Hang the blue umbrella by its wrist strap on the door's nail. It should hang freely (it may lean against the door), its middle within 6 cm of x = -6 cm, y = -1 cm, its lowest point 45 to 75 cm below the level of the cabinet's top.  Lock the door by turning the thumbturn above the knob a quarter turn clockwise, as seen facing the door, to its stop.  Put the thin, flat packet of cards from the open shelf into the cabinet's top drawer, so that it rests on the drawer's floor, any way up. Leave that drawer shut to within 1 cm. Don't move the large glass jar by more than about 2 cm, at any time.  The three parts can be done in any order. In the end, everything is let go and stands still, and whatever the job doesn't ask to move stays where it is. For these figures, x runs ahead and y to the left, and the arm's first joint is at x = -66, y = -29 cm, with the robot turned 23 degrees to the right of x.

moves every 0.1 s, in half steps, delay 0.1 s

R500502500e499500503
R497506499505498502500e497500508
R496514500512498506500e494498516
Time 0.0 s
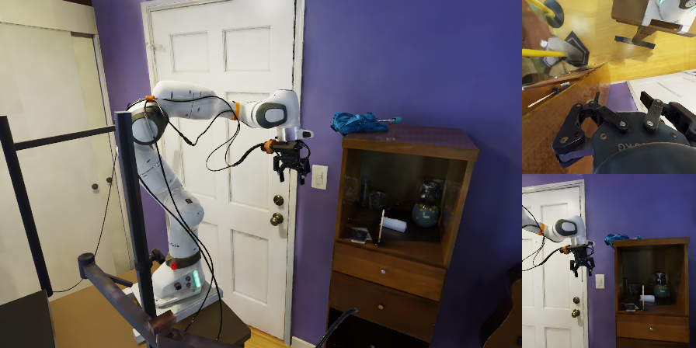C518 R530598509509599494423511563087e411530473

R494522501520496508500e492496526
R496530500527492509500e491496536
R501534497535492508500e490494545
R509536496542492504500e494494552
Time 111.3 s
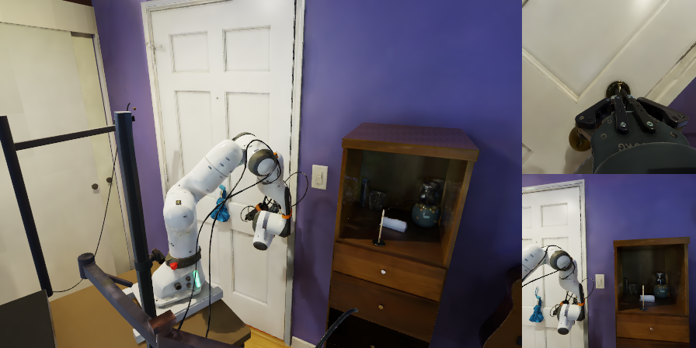C518 R523663619527477594565432465007e493567512

hold
hold
hold
hold
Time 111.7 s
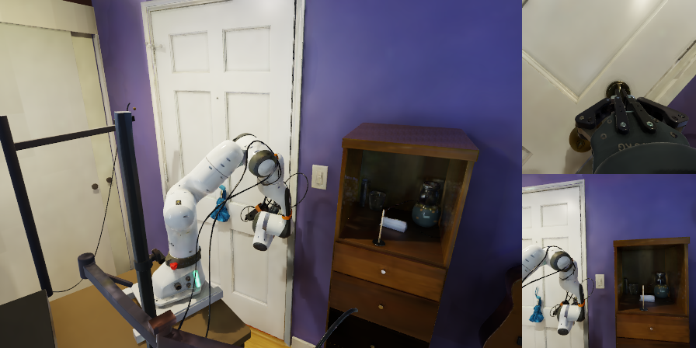C518 R523663619527476593565433464008e493567512

hold
R503502501498500501532
R503502501498500501532
R502502499497500499530
R494502501496500497520
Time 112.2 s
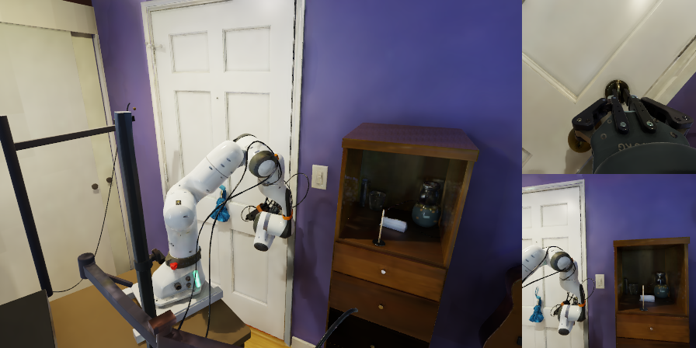C518 R525663618527476593566434464024e494568512

R487500502496498497510
R487498502
R487498502
R487496502
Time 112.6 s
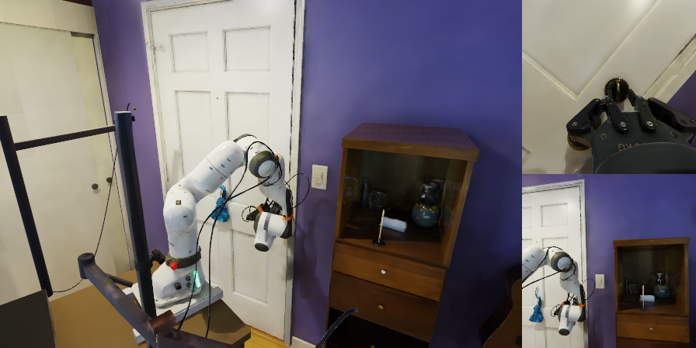C518 R525664618527476593566434464039e494568512

R487494502
R489494501
R492494497
R494494496
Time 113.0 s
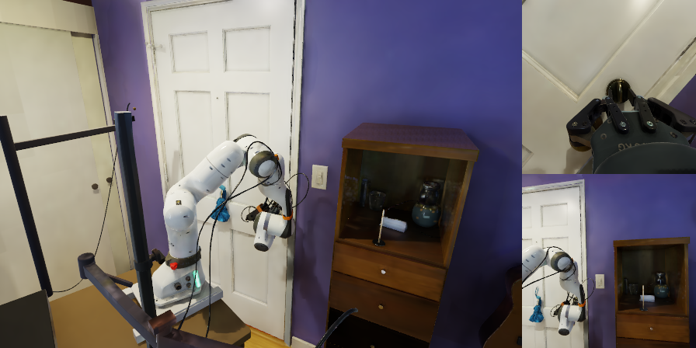C518 R524664619526477594566434465039e494568512

R496494497
R491502469499500498524
R486510443499502498524
R483516424500502500520
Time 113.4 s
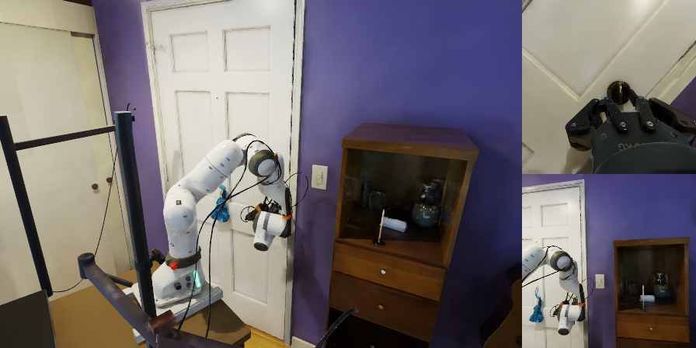C518 R522664618525477594566433466048e493567512

R491512431503504501511
R492506437504504500525
R493502448504502500524
R491500453506502499520
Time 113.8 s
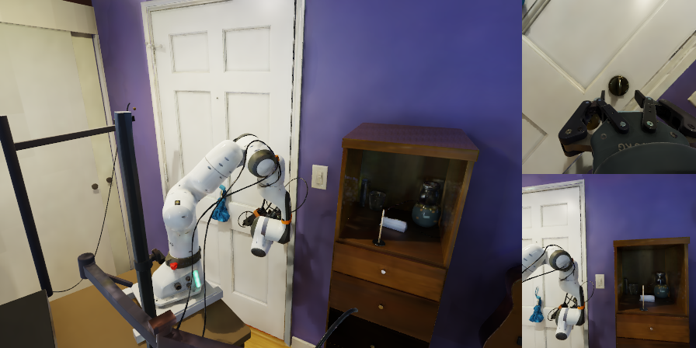C518 R520667609526479594566432467072e494567508

R493498459506502499510
R498498463506502499500
R498498468
R499496471
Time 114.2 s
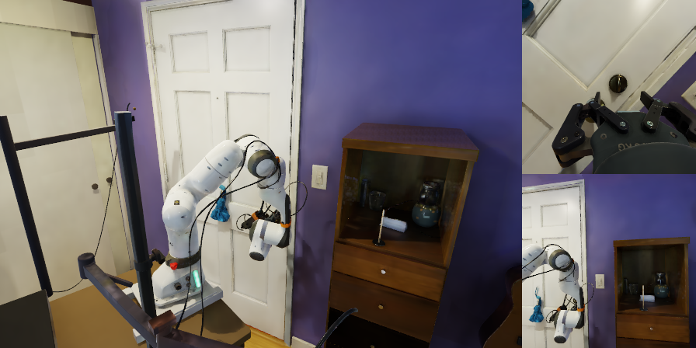C518 R518668604525479594566432467087e495567506

R500496473
R500496473
R501496475
R503496479
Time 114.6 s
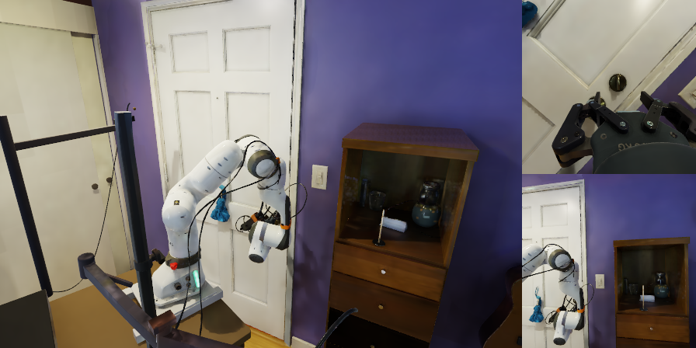C518 R517669601525479594566432467087e495567505

R504494485506502499500
R506494488506502499500
R506494490
R506494490
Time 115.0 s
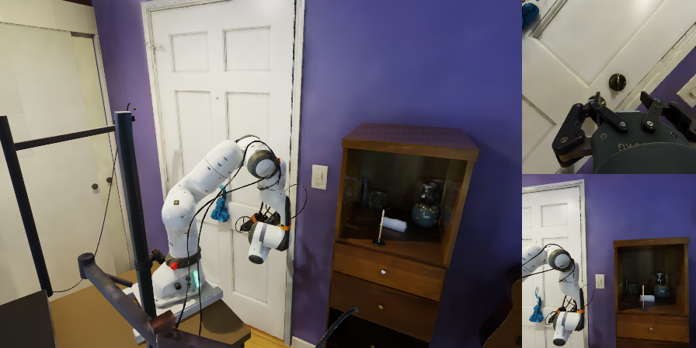C518 R517669600525479594566432467087e495567505

R506494490
R505496491
R502500495
hold
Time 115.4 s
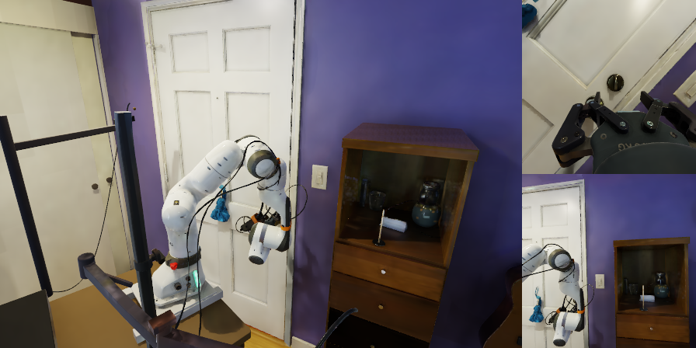C518 R518667599526477594565432466087e495567505

hold
R501504502
R501504502
R501504502
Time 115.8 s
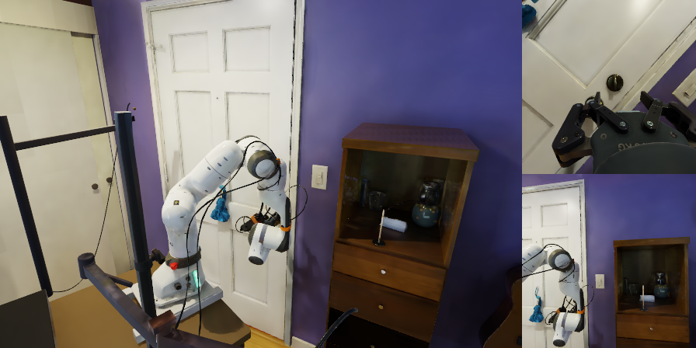C518 R518667598526477594565433465087e495567505

hold
hold
R504500503
R504500503
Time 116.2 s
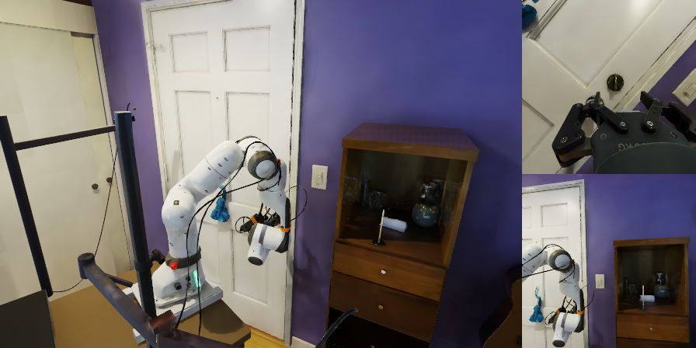C518 R517668598526477594565433465087e495567505

R504500503
hold
hold
hold
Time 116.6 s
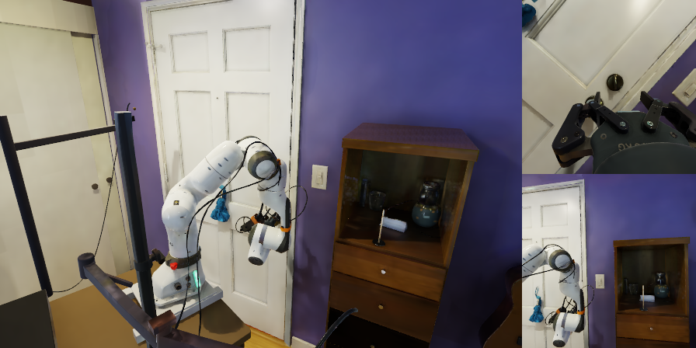C518 R518668598526476594565433465087e496567505

hold
hold
hold
hold
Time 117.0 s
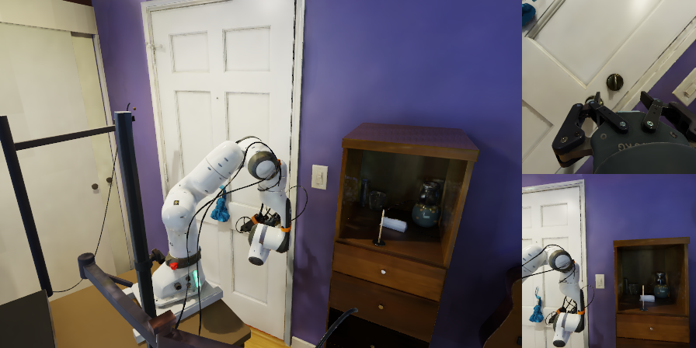C518 R518668599526476594565433465087e496568505

hold
hold
hold
hold
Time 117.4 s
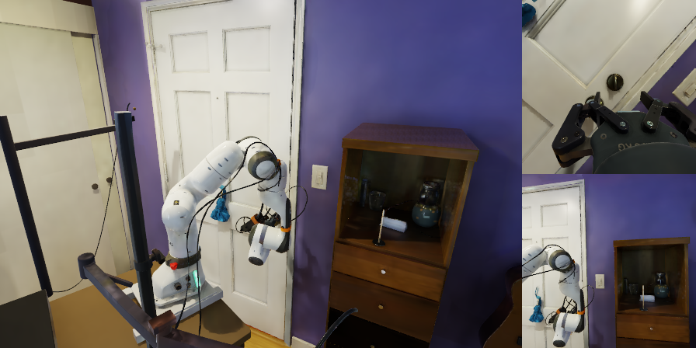C518 R518668599526476594565433465087e496568505

done
